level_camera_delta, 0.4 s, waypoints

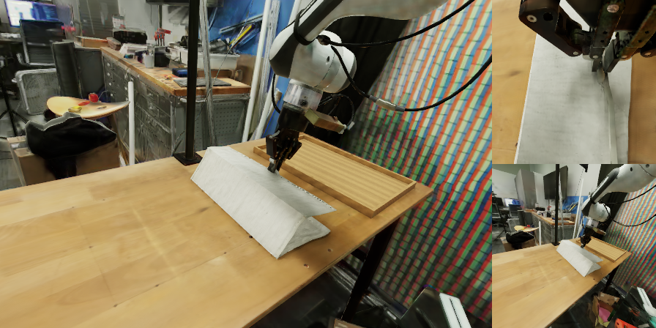R 113 332 671, -23 96 -17, 72 29 63, 9. Camera 419, 5 44 90, 99 -11 0

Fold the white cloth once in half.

R520538512513500482491
